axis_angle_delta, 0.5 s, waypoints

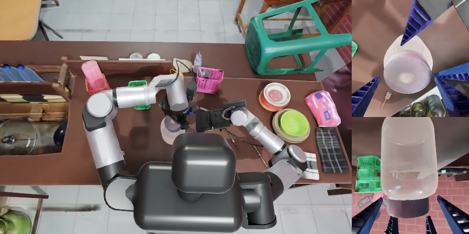R 325 15 165, 0 86 -50, -100 0 0, 103. L 332 53 202, 1 0 -100, -68 -73 0, 103. Camera -18 41 1144, 37 0 -93, 2 -100 1

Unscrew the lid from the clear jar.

right position: 0.1 1.3 -1.2; rotation: 0.42 0.76 -0.50 0.3
left position: -0.2 0.1 -2.1; rotation: 0.67 0.71 -0.24 0.2
